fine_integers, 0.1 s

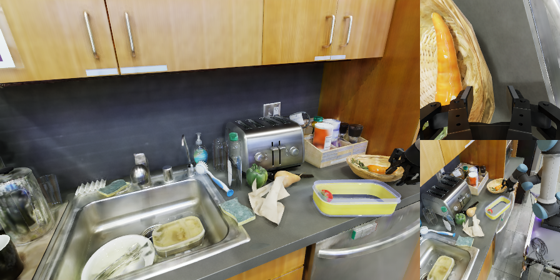R 443 -182 56, 44 -8 -89, -84 30 -44, 40. Camera 51 652 485, 89 -29 -35, -34 -94 -6
44349,-18193,5634,-16236,22561,-4739,3997

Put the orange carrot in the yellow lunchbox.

43122,-18082,8882,-16278,22609,-4705,4194
